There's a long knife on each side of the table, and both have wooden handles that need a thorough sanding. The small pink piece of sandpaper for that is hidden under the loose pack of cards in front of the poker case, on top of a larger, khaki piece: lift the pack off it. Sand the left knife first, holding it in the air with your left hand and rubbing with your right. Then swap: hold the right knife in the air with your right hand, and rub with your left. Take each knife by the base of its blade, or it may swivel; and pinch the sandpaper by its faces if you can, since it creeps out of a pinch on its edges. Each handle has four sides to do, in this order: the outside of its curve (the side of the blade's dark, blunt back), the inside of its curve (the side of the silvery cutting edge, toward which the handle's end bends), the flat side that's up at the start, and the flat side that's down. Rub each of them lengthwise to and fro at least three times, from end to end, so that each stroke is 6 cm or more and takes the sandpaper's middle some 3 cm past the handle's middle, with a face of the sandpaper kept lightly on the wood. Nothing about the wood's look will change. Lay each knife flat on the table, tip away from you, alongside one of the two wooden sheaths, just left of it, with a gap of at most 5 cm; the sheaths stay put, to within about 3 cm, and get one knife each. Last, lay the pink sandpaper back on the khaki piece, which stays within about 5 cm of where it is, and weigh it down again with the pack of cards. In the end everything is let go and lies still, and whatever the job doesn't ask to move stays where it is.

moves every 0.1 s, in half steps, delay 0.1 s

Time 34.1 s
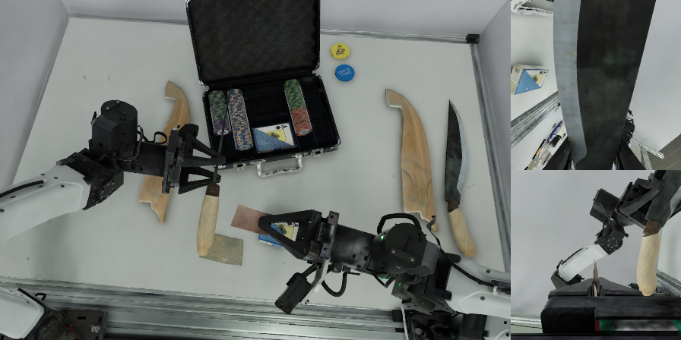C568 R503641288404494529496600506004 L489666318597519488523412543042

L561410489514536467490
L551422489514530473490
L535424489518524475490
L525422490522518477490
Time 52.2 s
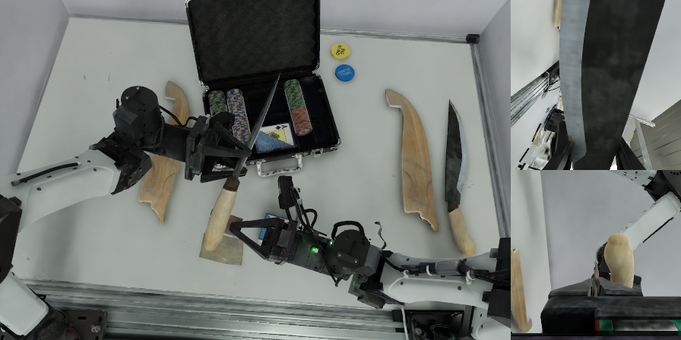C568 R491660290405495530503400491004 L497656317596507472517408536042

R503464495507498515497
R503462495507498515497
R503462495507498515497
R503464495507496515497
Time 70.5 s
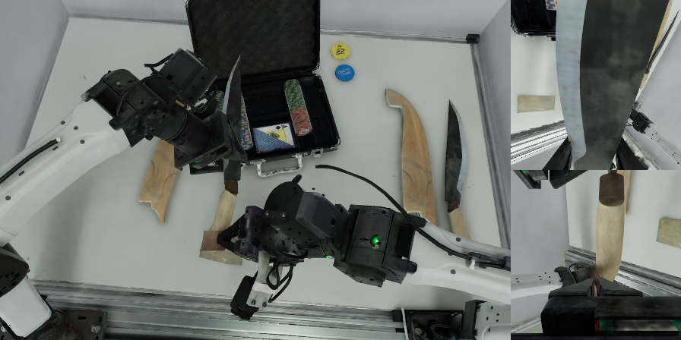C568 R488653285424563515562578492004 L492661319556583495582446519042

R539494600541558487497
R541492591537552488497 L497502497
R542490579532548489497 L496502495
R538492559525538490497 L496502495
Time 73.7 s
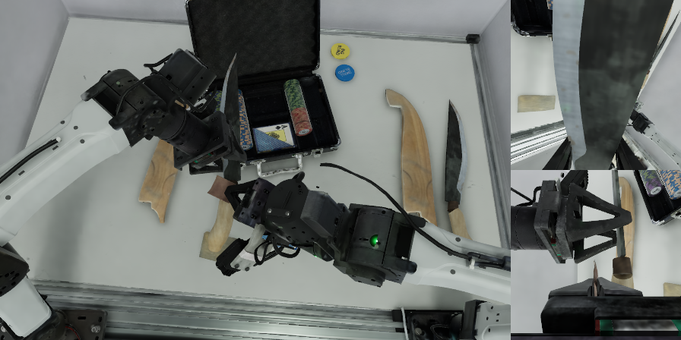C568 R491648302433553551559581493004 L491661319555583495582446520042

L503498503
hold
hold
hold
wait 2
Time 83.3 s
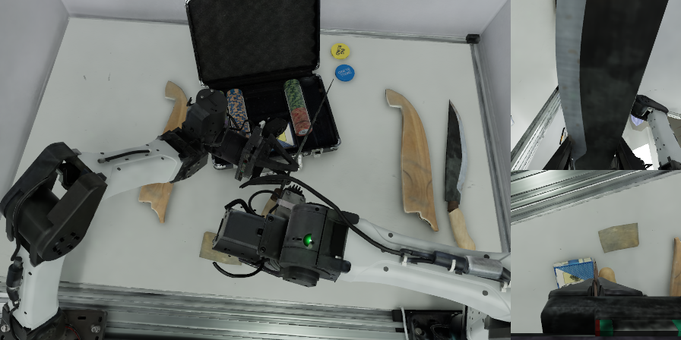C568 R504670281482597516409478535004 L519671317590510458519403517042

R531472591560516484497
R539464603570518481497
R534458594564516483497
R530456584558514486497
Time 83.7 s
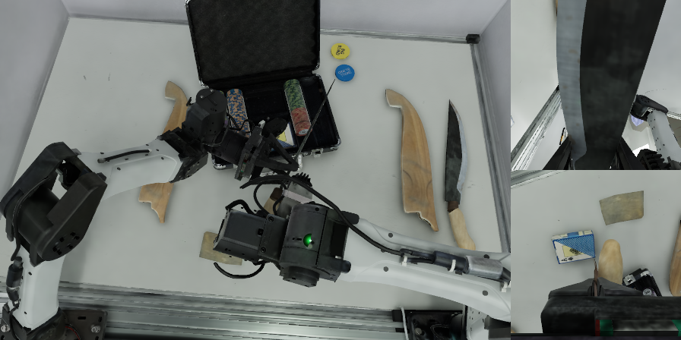C568 R509668292493591540409478534004 L518671317590510459519403518042

R522460567548512492497
R513464554540508495497
R483492498500500510497
R455520449462490523497
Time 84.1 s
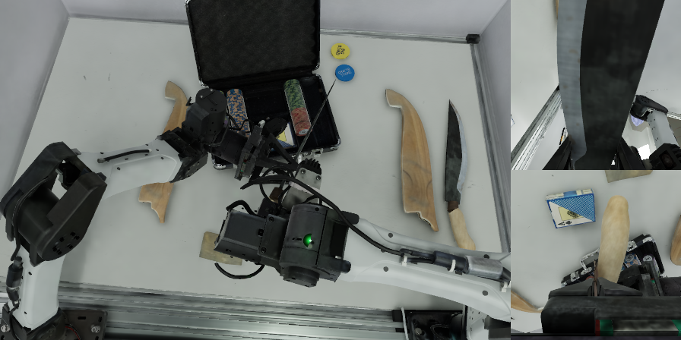C568 R512665298499584554408478533004 L518671318590510459519403518042

R439528423445486530497
R430528412437484537497
R431516417443484534497
R435508421448484535497
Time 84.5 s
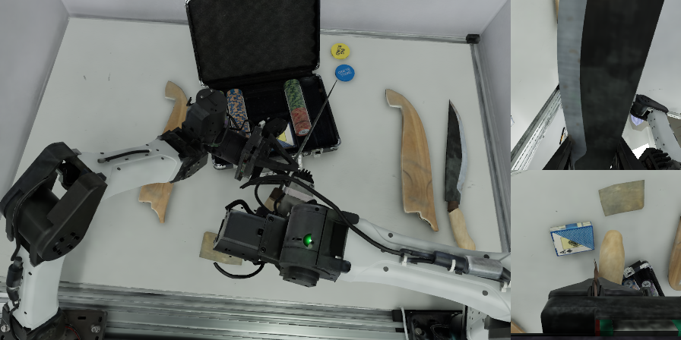C568 R507669288488594532409477534004 L518671317590510458519403517042

R443502438459488529497
R451496450466490525497
R485488510506500508497
R517482564540512492497
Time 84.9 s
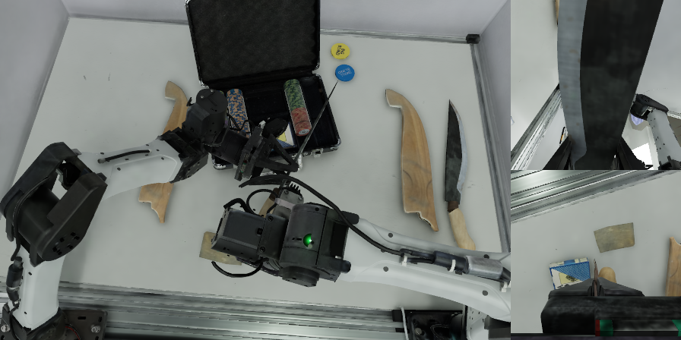C568 R503670282480597517409475535004 L518671317590510458519403517042

R534472591560516484497
R542464601569518479497
R538458593564516483497
R535456583560514484497
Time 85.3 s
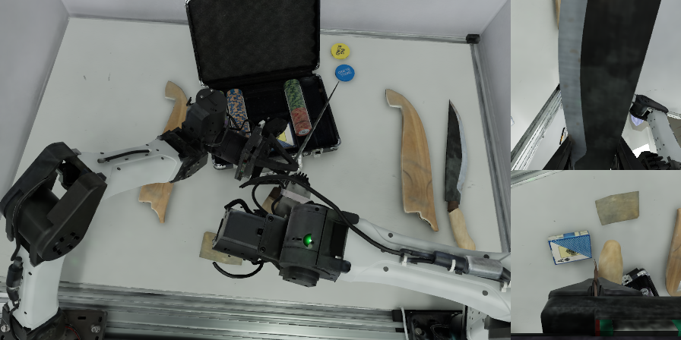C568 R508668292491591540409476534004 L518671317590510459519403517042

R524460566548512489497
R515462555542510494497
R483492501500500510497
R454520450462490523497
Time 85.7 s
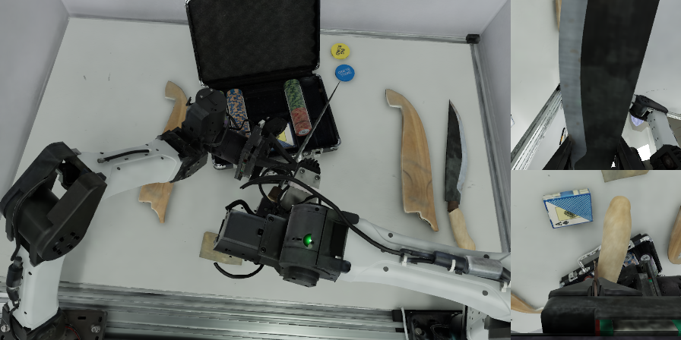C568 R512665299498584554409476533004 L518671318590510459519403517042

R436528423444484533497
R426526411438482538497
R427514418444482536497
R432506424448484535497
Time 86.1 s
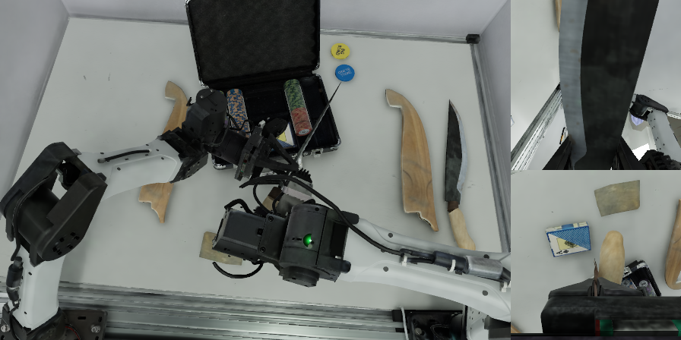C568 R506669289486594532409475534004 L518671317590510458519403517042

R442500439460486530497
R449494451468488527497
R490486516511502507497
R527478576549514488497
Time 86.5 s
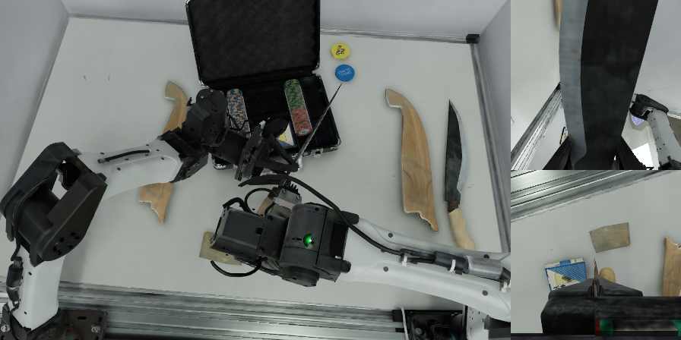C568 R501670282478596517410473534004 L519671317590510458519403517042

R548466605570520478497
R557454619581524472497
R549450603572520477497
R540448586563516482497
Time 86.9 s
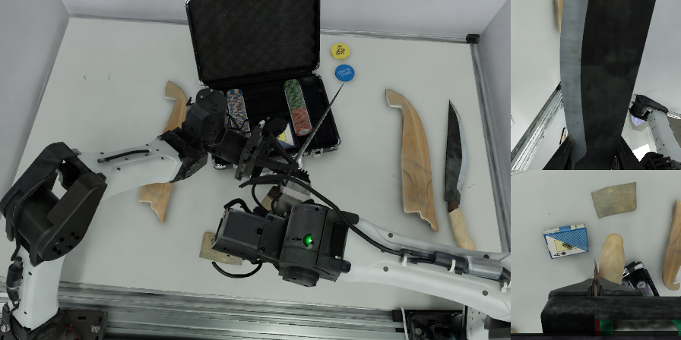C568 R509667295492589545409475534004 L518671317590510459519403517042

R539474538530508483497
R541500497500502482497
R533508483490498485497
R526508484490498488497
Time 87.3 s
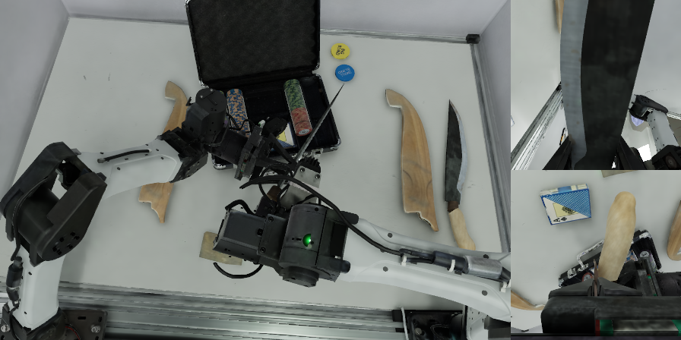C568 R513665298500584554408478533004 L518671317590510459519403517042

R515504487492500494497
R511502491495500497497
R506502492
R505500493
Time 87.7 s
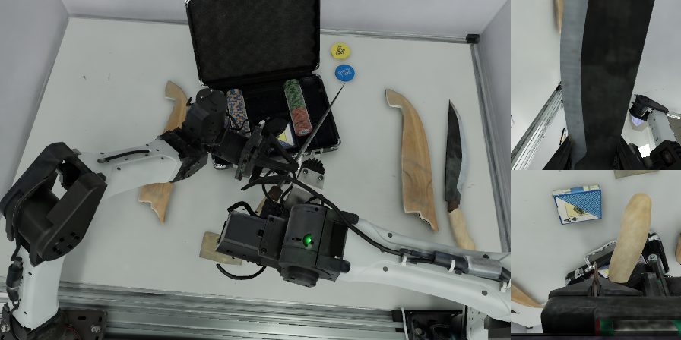C568 R514665298502585553408481533004 L519671317590510459519403517042

R503500495
R503500495
hold
hold
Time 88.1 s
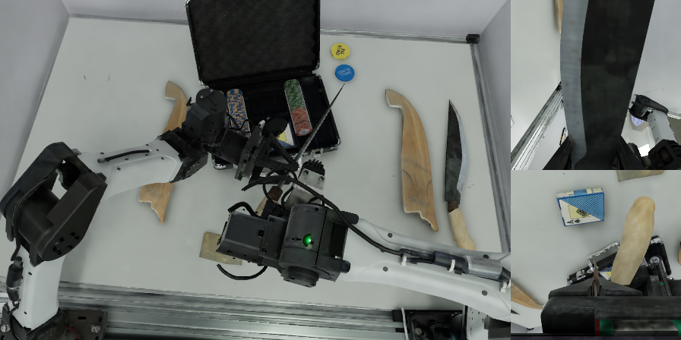C568 R515666297503586551407483534004 L519671317590510459519403517042

hold
hold
R506492495 L458500506507478515490
R511488488 L415498513516456531490
R516482484 L378496515522442552490
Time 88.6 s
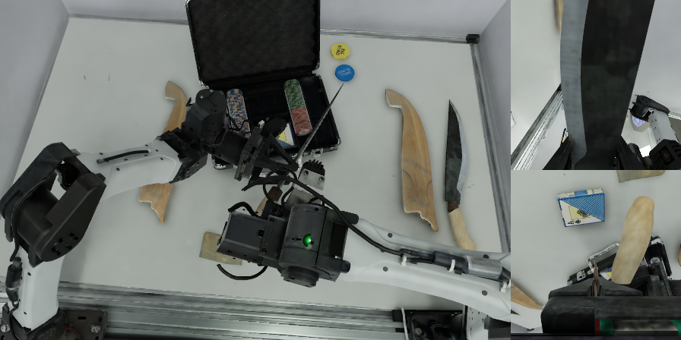C568 R515666297503586551407483534004 L516673316592515463523404517042

R520478481 L359486531528438562490
R516478482 L355498545536444574490
R513480484 L350532538529452588490
R510486490 L347568525517464602490
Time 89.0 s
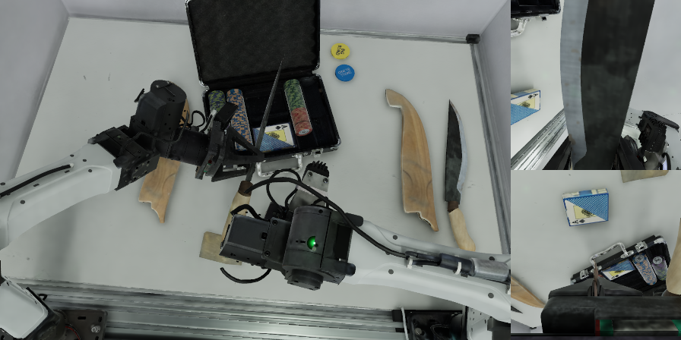C568 R516664295503586551407483534004 L497661320591541496541409506042

R509492492 L348572520512472609490
R506492492 L342556516511486610490
R506492492 L338538512511494610490
R474516503491500523497 L326542522506498604490
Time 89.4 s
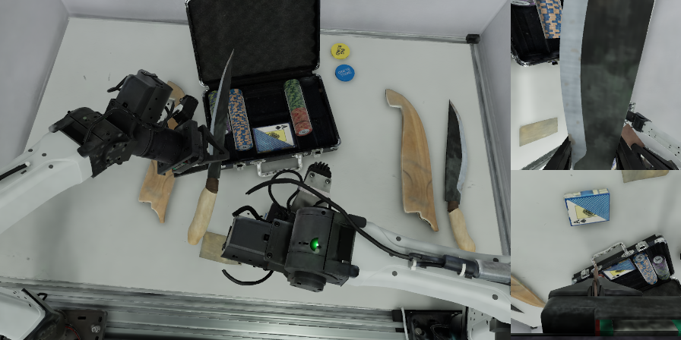C568 R517664295503586551408483534004 L479666324563577510577436504042

R443544516480500542497 L315566531499498599490
R412560531473498561497 L307602543490494589490
R386560545470496574497 L304622548481492581490
R373540551475488583497 L313616551482492569490
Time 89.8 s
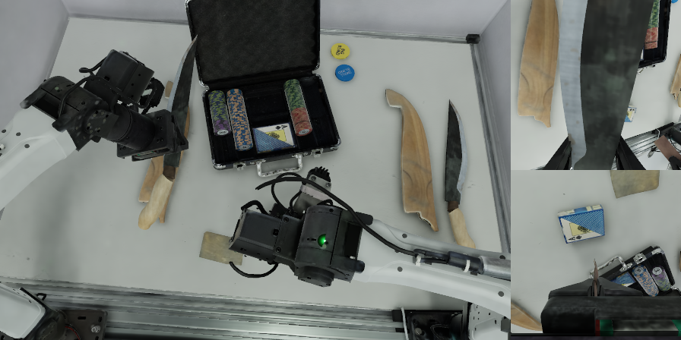C568 R513673296490591541412473540004 L457671332532593516594467503042

R365520550482482591497 L325606552484492562490
R370492550488476595497 L342614545486494556490
R376470554495472598497 L353628539485494551490
R390446555504466598497 L390660521485494541490
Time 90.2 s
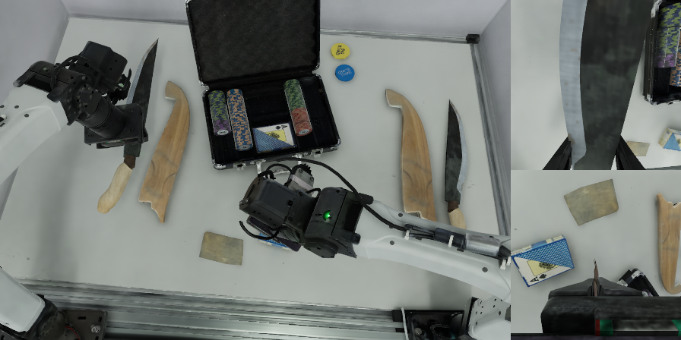C568 R502682302459587528425450543004 L436682343511598516599488506042

R401428553512464599497 L423684504484494531490
R422410547521460597497 L451656491485496523490
R436394542529458598497 L469614487487496516490
R459380532539454595497 L472570495493494514490
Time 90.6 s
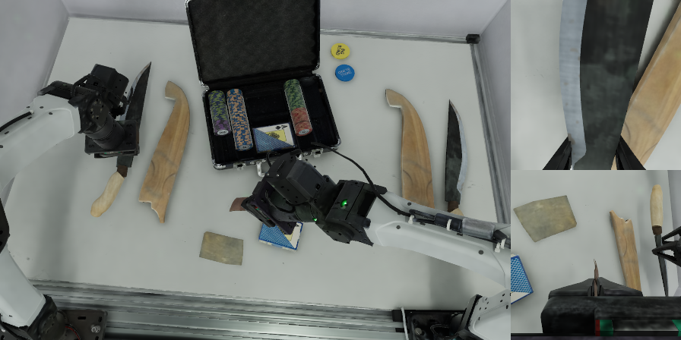C568 R495681308428566522443426537004 L429703343503599512600497505042

R477370522547454594497 L472552495495492512490
R501366507556452589497 L472556485490492513490
R517362496561452587497 L469562471484490516490
R537362479570450582497 L469564466482490515490
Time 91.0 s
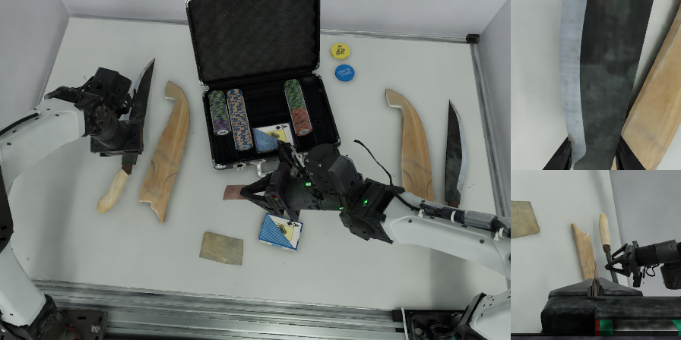C568 R496673311408536515467408522004 L430705347505598518600495504042

R551364468577452577497 L472562463480490517490
R539382468565462560497 L473554465482490515490
R521402475553472545497 L472548466482490515490
R504422483541482531497 L471544465482490515490
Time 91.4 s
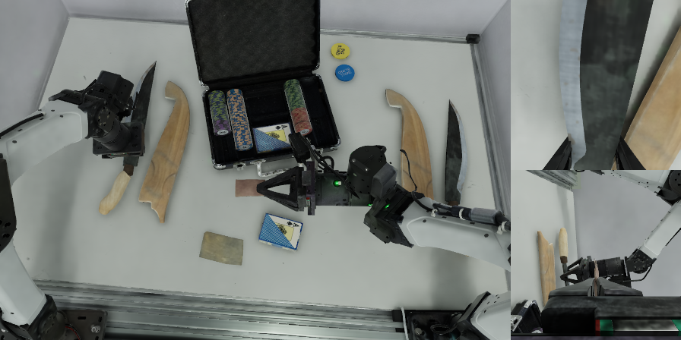C568 R503663308401510505490400501004 L430707347504598517600495504042

R502442490532488523497 L469544463482490515490
R502458493527492517497 L471544462482490515490
R502464496523494515497 L471544462482490515490
R503470497520496512497 L472540463482490515490
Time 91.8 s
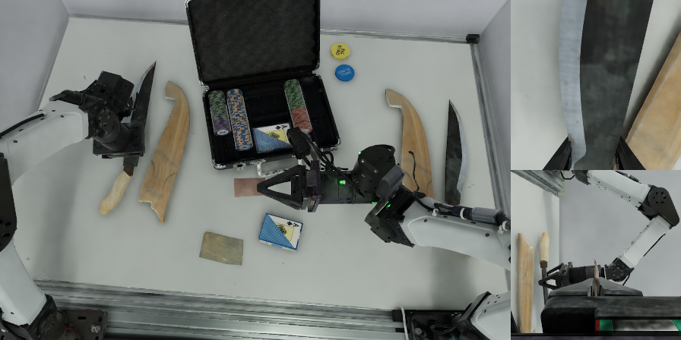C568 R502659307400504500496400493004 L429709347502599516600497505042

R503478500515498509497 L479528471486492511490
R504486505509500505497 L486510480491494508490
R502492506 L492500491
R501496504 L498498494
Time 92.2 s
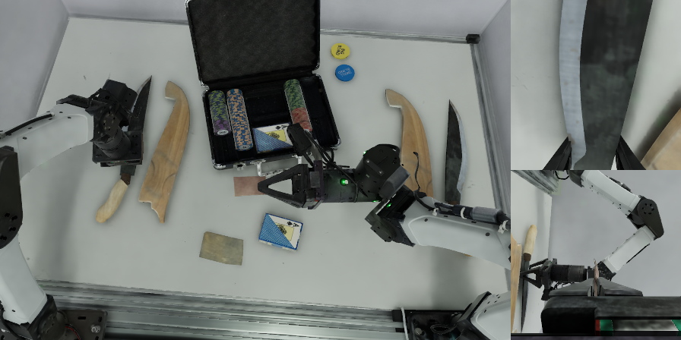C568 R503656307400500499501401486004 L427713343497599510600502508042

hold
hold
hold
hold
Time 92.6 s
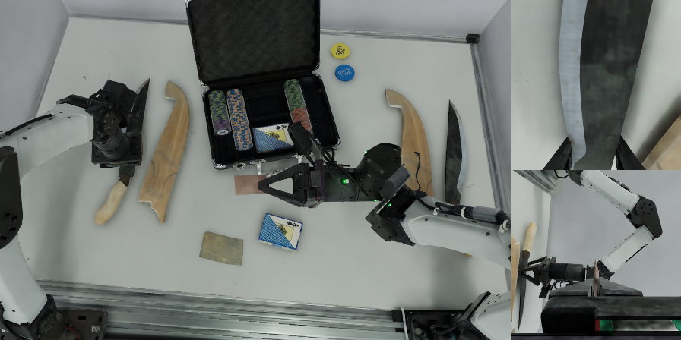C568 R503656307400499499501401486004 L426713343496600509600503509042

L501496502
L501496502
L503496503
L503496503
L503498503
L500498503
L500496503
L501498502
L503498503
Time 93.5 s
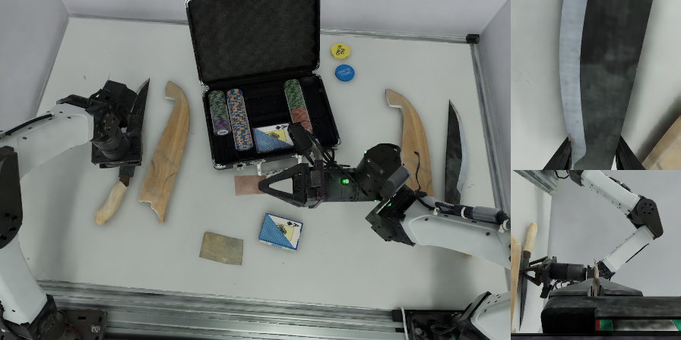C568 R503656307400500499500401486004 L426713343496600509600503509042

L503498503
L501498502
L503496503502500499525
L503496503502500499525
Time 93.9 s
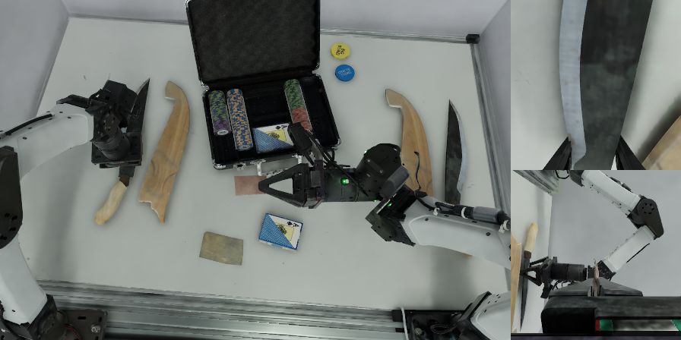C568 R503656307400500499500401486004 L426713343496600509600503509044

L501496502502500499521
hold
L499448496
L499396493
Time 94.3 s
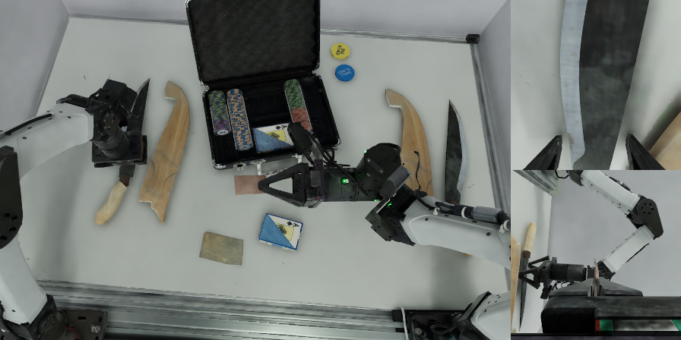C568 R503656307400500499500401486004 L427712343497599510600502509065

L524352501512496480500
L544334500524490460500
L558372470524486438500
L568414447523482424500
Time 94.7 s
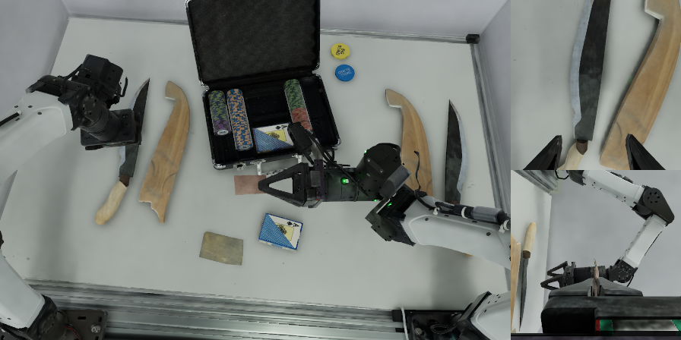C568 R503656307400500499500401486004 L431686347510596526599487510065

L570450431520484414500
L574460436519486407500
L580446452522494401500
L583430460527502397500
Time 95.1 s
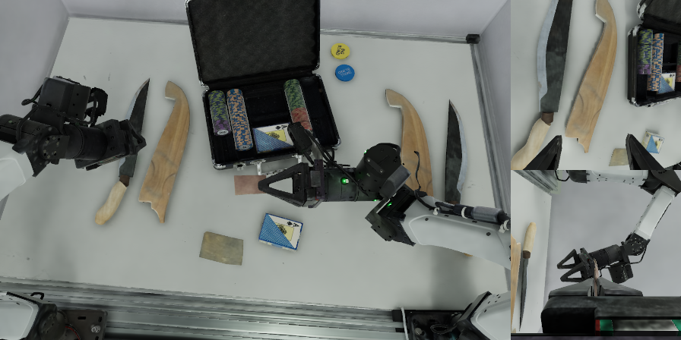C568 R503656307400500499500401486004 L440678334542582538586450512065

L586420457527514395500
L586412450527524395500
L586406441526536400500
L584400433529546403500
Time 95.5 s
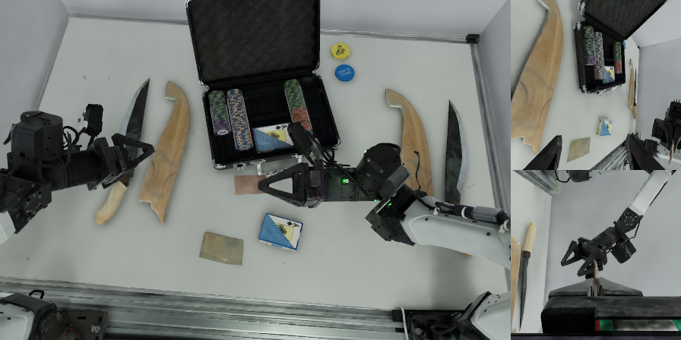C568 R503656307400500499500401486004 L451669325575549544555416500065

L581404422525558411500
L579412411522566420500
L589436419509566435500
L596466428493562451500
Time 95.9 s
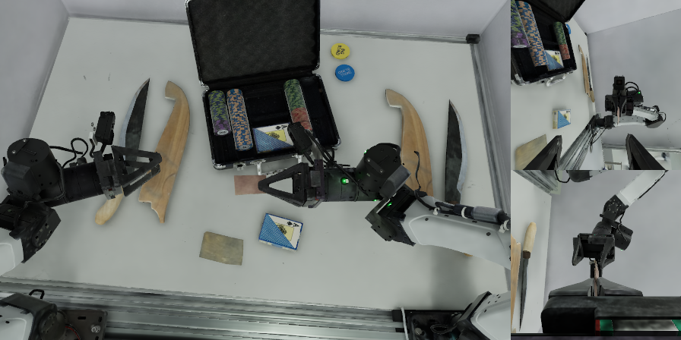C568 R503656307400500499500401486004 L462658316595512527517403483065

L622484440490550469500
L638490451493538479500
L618482470501522486500
L588478497504506489500
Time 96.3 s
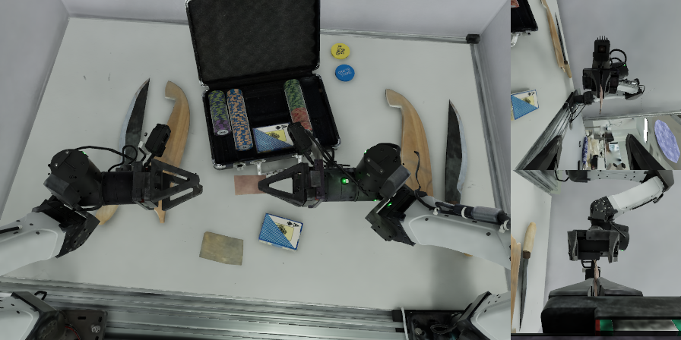C568 R503656307400500499500401486004 L483657305600501499501401486065

L554490515502494493500
L548500517500494497500
L543508514
L540512511
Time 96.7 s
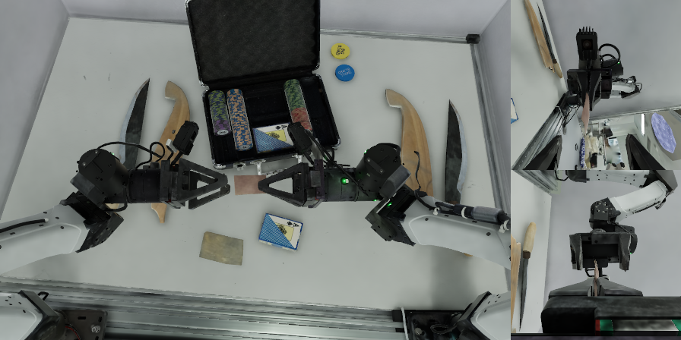C568 R503656307400500499500401486004 L491654306600498500498401484065

L530516511
L526518510
L519520510
L515520509
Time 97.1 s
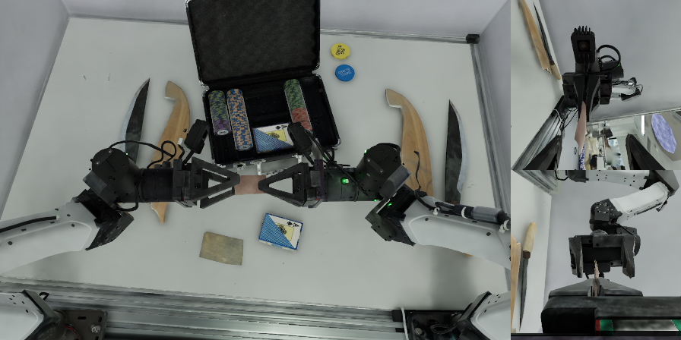C568 R503656307400500499500401486004 L495653306600498501498401484065

L509518508
L506520508
L508520506
L507520505
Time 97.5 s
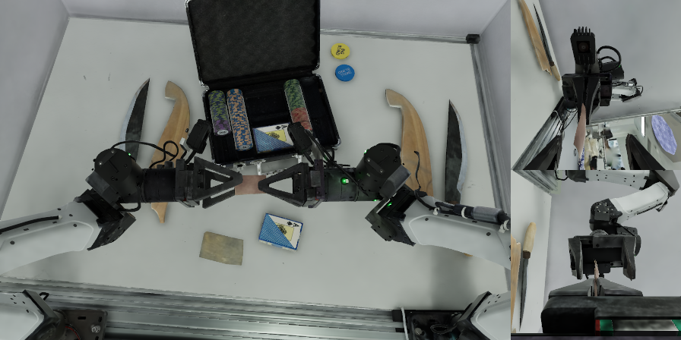C568 R503656307400500499500401486004 L495654307600498502498401484065

L507516505
L503508503
hold
L500494500
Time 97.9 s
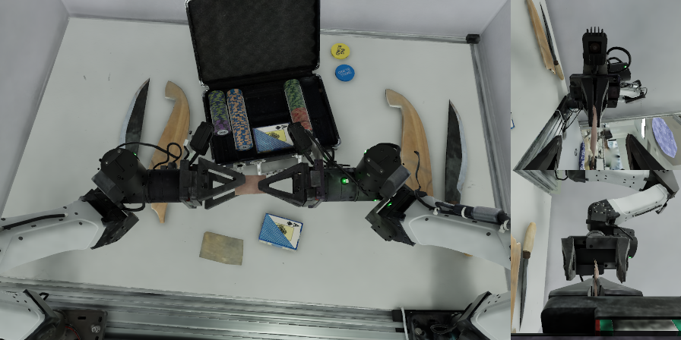C568 R503656307400500499500401486004 L496656307600500502500401486065

L500494500
L500496500
hold
hold
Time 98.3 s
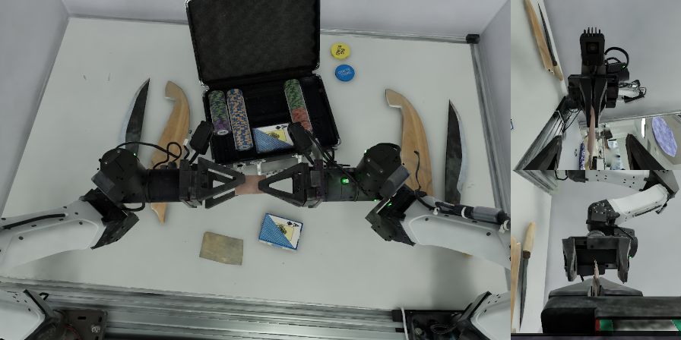C568 R503656307400500499500401486004 L496656307600499502499401485065

hold
hold
L505500503500502500460
L508498506500502500460
